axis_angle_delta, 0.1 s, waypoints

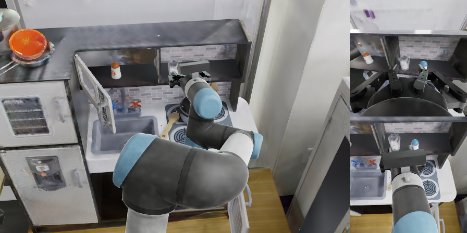R 773 -55 536, 93 14 -34, 15 -99 0, 60. Camera -264 58 1354, 71 -6 -70, -7 -100 1

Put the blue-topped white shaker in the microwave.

position: -0.2 -3.1 -1.0; rotation: 0.02 0.05 1.00 3.1; gripper: 6.0
